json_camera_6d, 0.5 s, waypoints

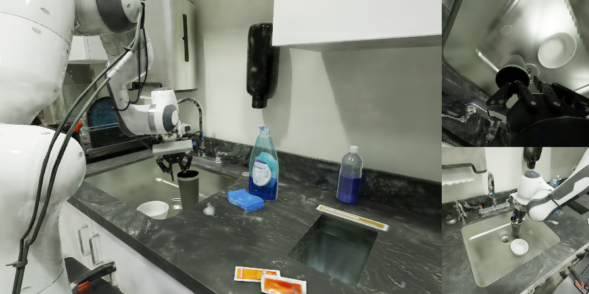R -169 117 1032, 8 91 41, -99 13 -8, 37. Camera 405, -1 -96 -28
{"arm": {"position": [-0.169, 0.117, 1.032], "rotation": [0.129, 0.397, -0.909, -0.988, 0.129, -0.084], "gripper": 0.037}}

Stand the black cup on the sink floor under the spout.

{"arm": {"position": [-0.168, 0.120, 1.037], "rotation": [0.128, 0.388, -0.913, -0.988, 0.126, -0.085], "gripper": 0.038}}
